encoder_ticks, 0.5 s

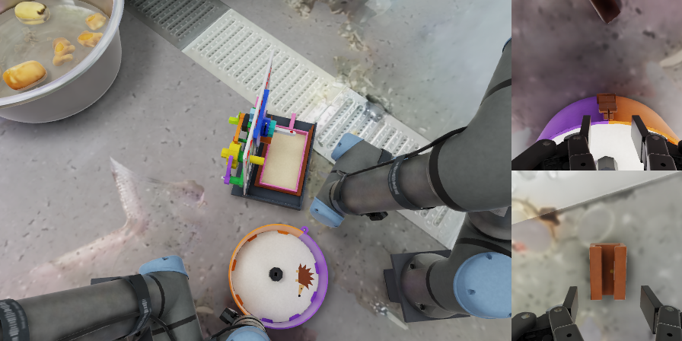R joints -37 -121 -133 -195 -90 292, 241 -280 48, 0 0 -100, -87 -50 0, 58. L joints -166 -86 -153 -31 90 -217, -59 85 146, 0 0 -100, 64 77 0, 38. Camera 43 84 973, 34 -6 -94, -8 -100 3
1626,672,529,-176,1028,5373,58,164,1071,302,1699,3071,-418,38

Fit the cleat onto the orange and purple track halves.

1627,622,532,-128,1028,5373,58,164,1071,302,1699,3071,-418,37
